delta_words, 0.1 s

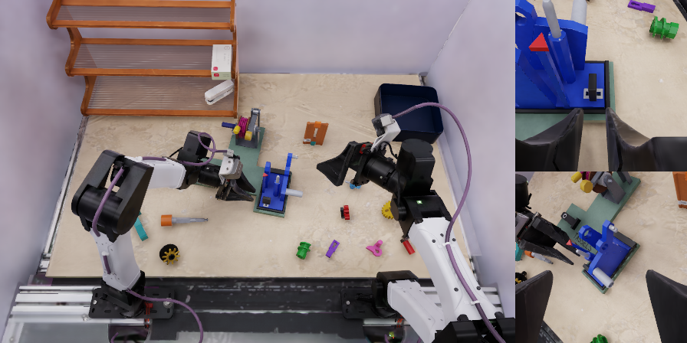R 189 745 437, -63 31 71, 74 50 45, 89. L -7 900 429, 95 25 -19, -20 -1 -98, 23. Camera 966, 1 88 48, 100 -1 0

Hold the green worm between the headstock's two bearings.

R right 0 tipaway 0 open 1 L up 3 near 1 tipaway 0 open 1
